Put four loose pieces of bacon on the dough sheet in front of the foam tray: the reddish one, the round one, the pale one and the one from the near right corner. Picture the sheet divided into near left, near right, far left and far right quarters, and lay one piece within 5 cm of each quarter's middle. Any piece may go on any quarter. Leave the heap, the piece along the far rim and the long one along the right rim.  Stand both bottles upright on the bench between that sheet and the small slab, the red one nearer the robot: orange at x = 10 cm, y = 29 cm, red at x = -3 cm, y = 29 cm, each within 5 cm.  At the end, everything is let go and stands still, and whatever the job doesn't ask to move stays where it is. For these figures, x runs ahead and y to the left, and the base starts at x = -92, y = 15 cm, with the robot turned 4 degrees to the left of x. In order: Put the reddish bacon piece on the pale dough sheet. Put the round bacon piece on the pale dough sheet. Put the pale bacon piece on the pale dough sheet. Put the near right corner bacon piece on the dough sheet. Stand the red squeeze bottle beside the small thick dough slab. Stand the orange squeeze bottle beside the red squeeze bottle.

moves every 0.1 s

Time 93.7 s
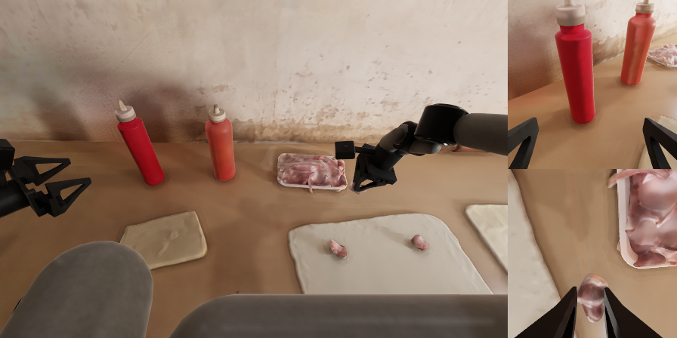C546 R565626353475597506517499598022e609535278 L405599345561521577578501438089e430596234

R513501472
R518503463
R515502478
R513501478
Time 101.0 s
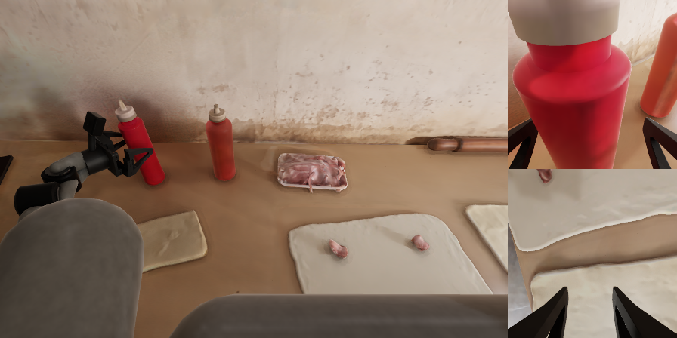C546 R637615291475597504516499599037e612507237 L426608378562521576577500437089e430594257

R504497503 L501500504
R501498502 L500499503
R499498502 L500498502
R500498502 L500499502
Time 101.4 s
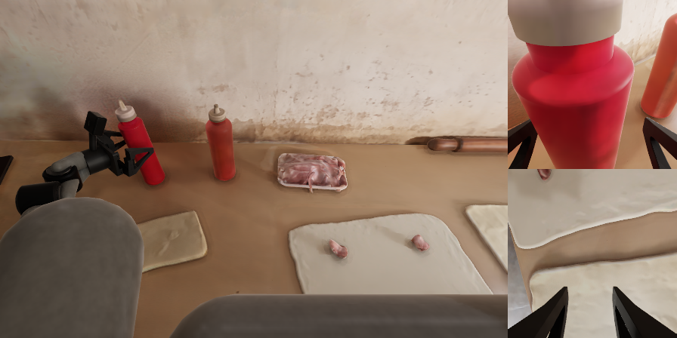C546 R638614291475597504516499599037e613507238 L426608379562521576577500437089e430594257

R500498502
R500498502
hold
hold
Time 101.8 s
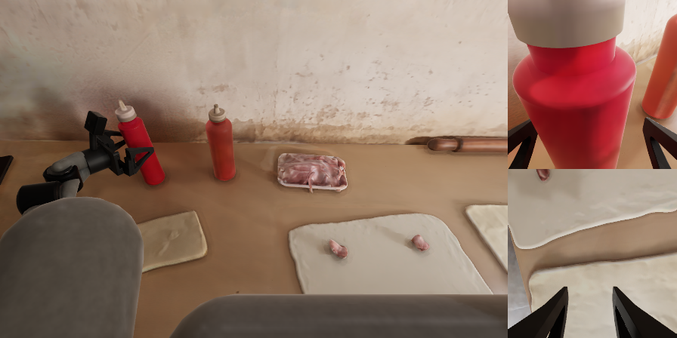C546 R638614292475597504516499599037e613507238 L426608379562521576578500437089e430594258

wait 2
L501499500500501500494
L500499500500501500494
L500499499500501500488
L501499499500501500488
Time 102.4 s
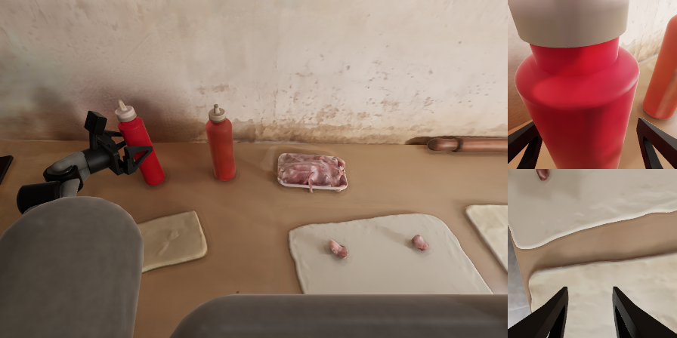C546 R638614292475597504516499599037e613507238 L425608380562521576578500437075e430594258

L501499499500501500488
L500499499500500500488
L500499500500500500488
L500500500500500500488
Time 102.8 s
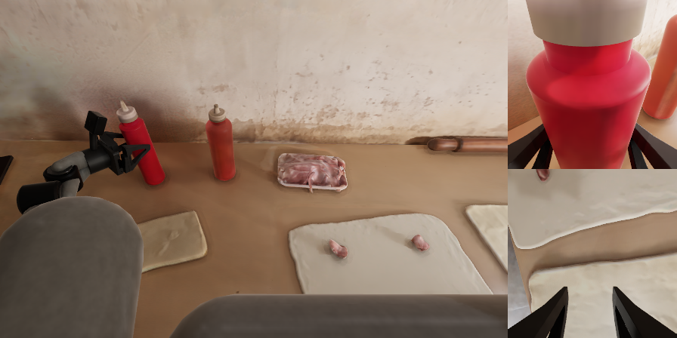C546 R638614292475597505516499599037e613507238 L426608380562521576577500437057e430594258

L500499500500500500488
L500499499500500500488
L500500499500500500488
L500500500500500500488
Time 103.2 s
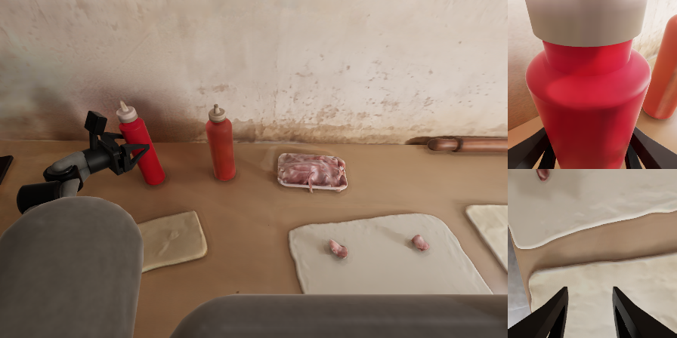C546 R638614292475597505516499599037e613507238 L426608380562521576577500437051e430594258

L500499500500500500494
L500499500500500500494
L500489500500500500494
L500479500500500500504
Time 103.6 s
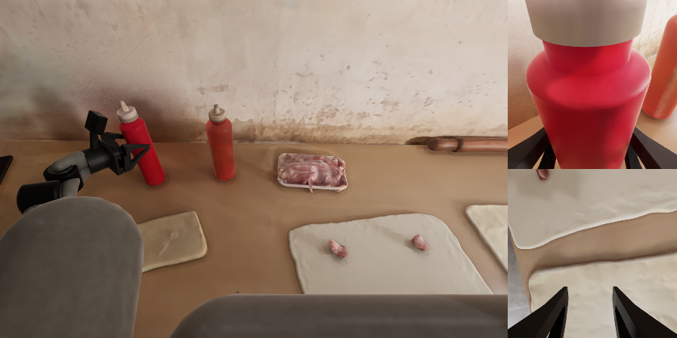C546 R638614292475597505516499599037e613507238 L426608379562522575577499437051e430594257

L510467491501501500500
L519455482502502500500
L526465478503510500500
L526484477502517500500
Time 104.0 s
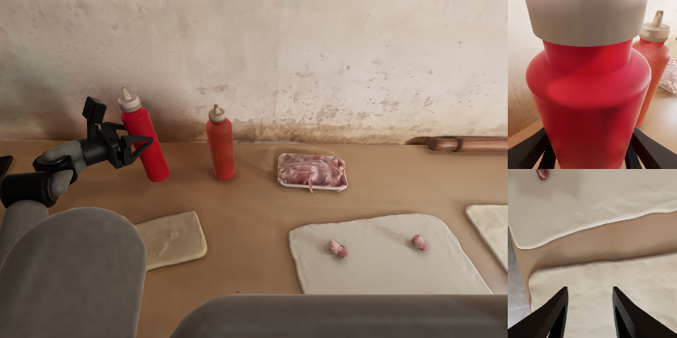C546 R638614292475597505516499599037e613507238 L435597372569522569570499429051e429595251

L525495475501516500500
L525495475501512500500
L528489475503512500500
L519488483503509500500
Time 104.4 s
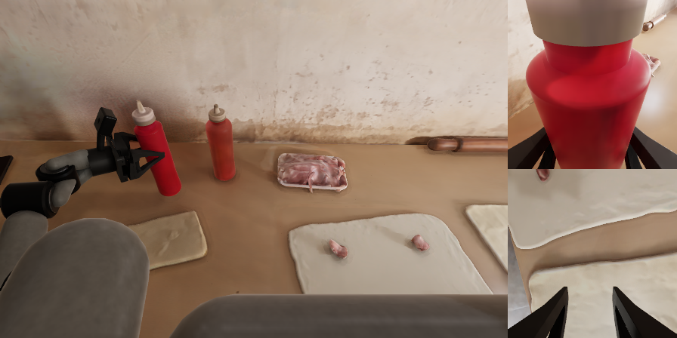C546 R638614292475597505516499599037e613507238 L444599362580522556558498418051e428595247

L518490483503508500500
L523490479503510500500
L530490474502513499500
L520491482502509500500
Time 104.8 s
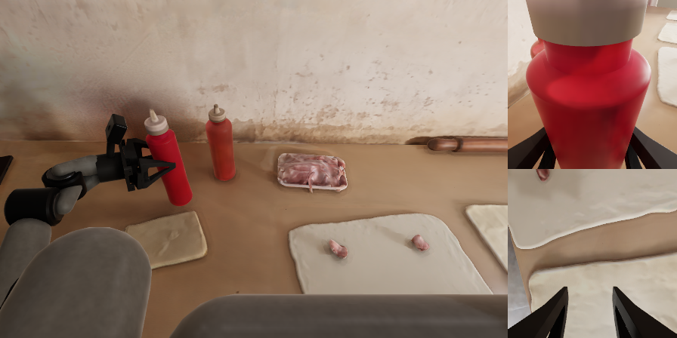C546 R638614292475597505516499599037e613507238 L454598353587522543545498411051e428595242

L518491483502508500500
L522490479503510500500
L530491474502513499500
L521492482502509499500
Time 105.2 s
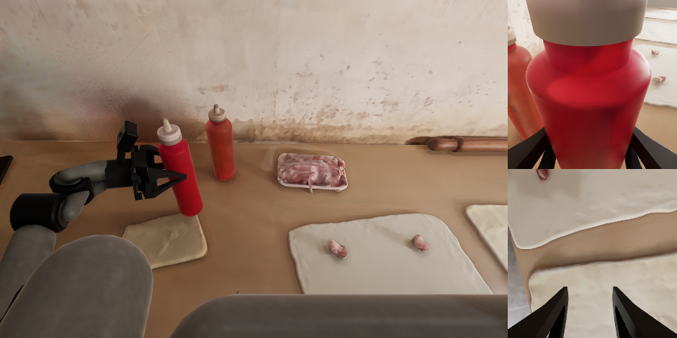C546 R638614292475597505516499599037e613507238 L462598344592522532533498406051e428595238

L520493482502509500500
L525493478502511500500e492491491
L530492473502513499500e490489490
L521494481501509499500
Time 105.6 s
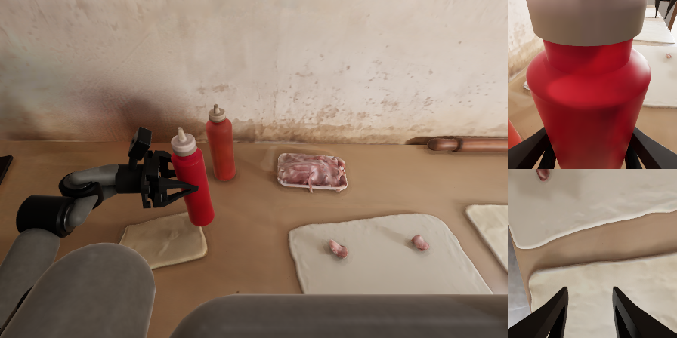C546 R638614292475597505516499599037e613507238 L471597336596522519520499402051e426593235

L521495481500509499500
L526494477501511499500
L531493473502513499500e489488495
L522494480501509498500e487486497
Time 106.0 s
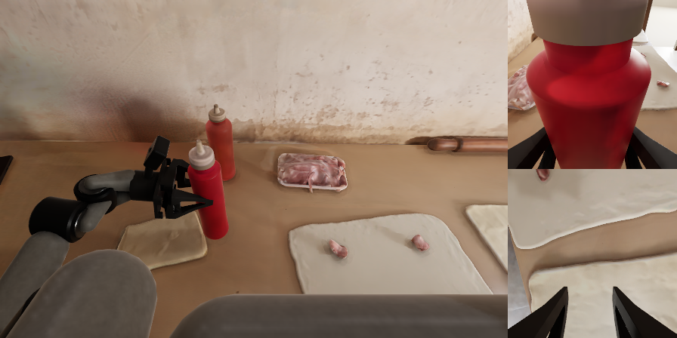C546 R638614292475597505516499599037e613507238 L480597327597522505505499400051e424591233

L519497483500512499500
L522497481501517499500
L520504482501513500500
L511510491502503501500e490488501
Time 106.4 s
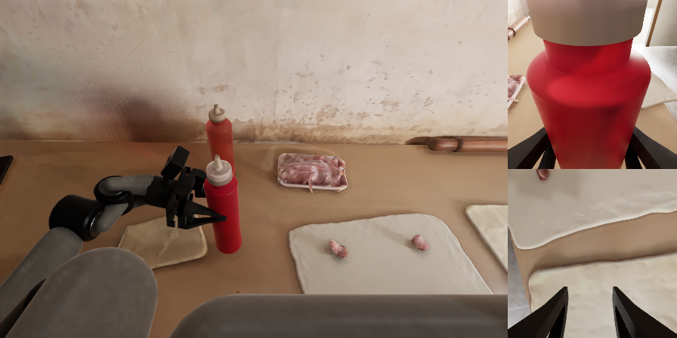C546 R638614292475597505516499599037e613507238 L487600320597522489489499401051e420587235

L509512493e491488498
L509510492
L507507495
L506505498
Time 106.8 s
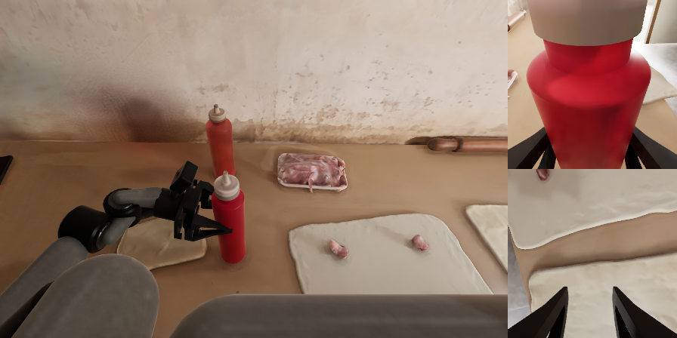C546 R638614292475597505516499599037e613507238 L490605317597523488488498401051e418585234

L505503498e495493502
L503503500e494492503
L501503501
L501502502
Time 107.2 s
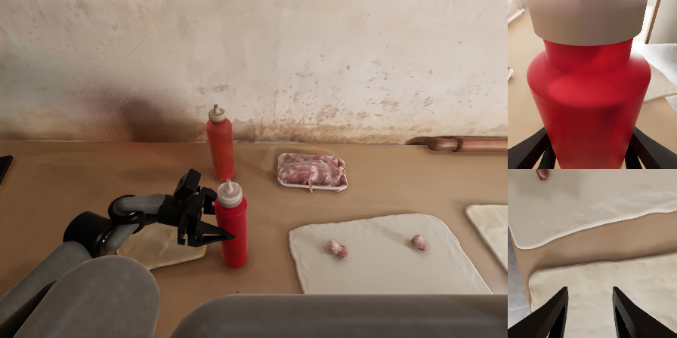C546 R638614292475597505516499599037e613507238 L491608316597522488488498401051e417584235

L501502503
L501501503
L500500503e496495504
L500500503e496495503
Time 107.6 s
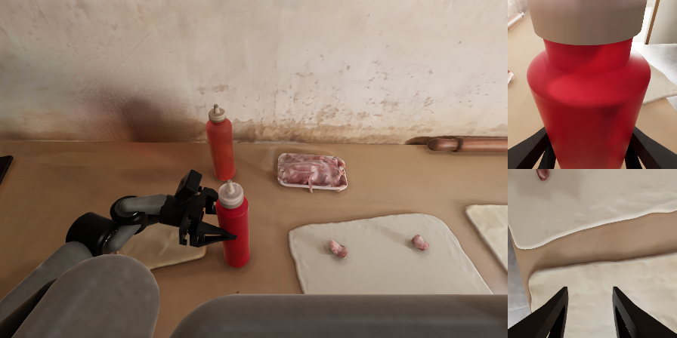C546 R638614292475597505516499599037e613507238 L492608315597521488488500401051e417583235

L499500503
L499500503
L499500503
L499500503
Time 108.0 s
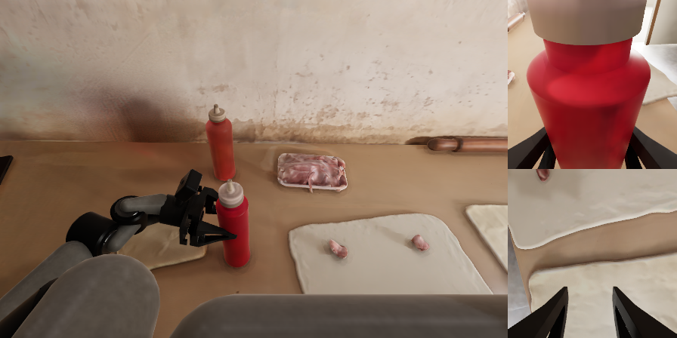C546 R638614292475597505516499599037e613507238 L492608316597521488488500401051e417583235

L499499502
hold
hold
hold
L500499501501500500540
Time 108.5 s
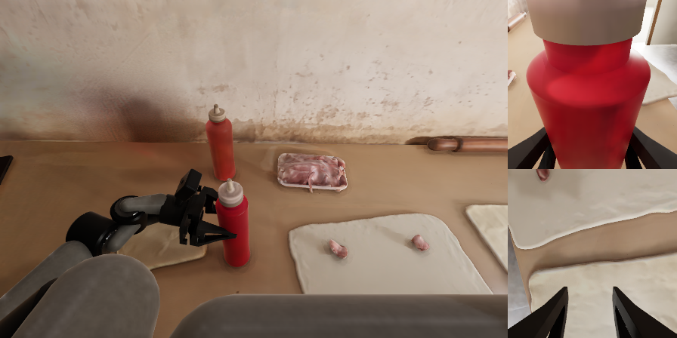C546 R638614292475597505516499599037e613507238 L491608316597521489489500401057e417583235

L500499500500500500540
L501499498500501500528
L501499498500501500508
L501500498
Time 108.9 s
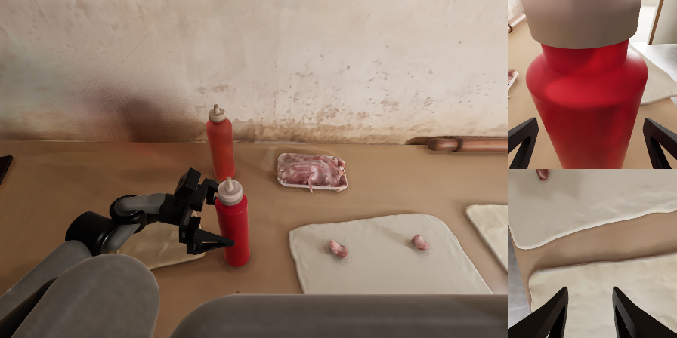C546 R638614292475597505516499599037e613507238 L491608317597521490490500401089e416583235

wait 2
L486496500
L471493502
L462491505
L480497500
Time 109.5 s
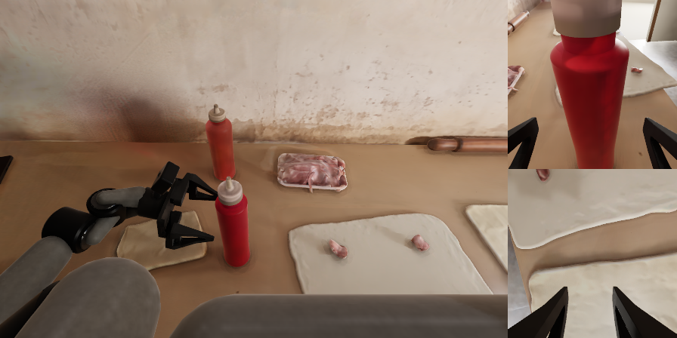C546 R638614292475597505516499599037e613507238 L481606318597523490489501401089e415581235

L481497504e491486505
L473494508e489482510
L464494511
L470492519500497500500
